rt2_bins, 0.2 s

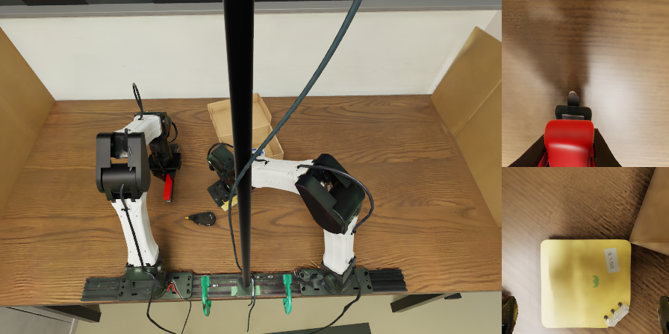R 286 55 62, 31 24 -92, 60 -80 0, 89. L 342 253 40, -16 -2 -99, 1 -100 1, 22. Camera -190 -2 907, 55 -2 -83, -2 -100 1

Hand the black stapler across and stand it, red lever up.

0 128 128 128 129 128 128 0 131 128 126 128 126 129 208
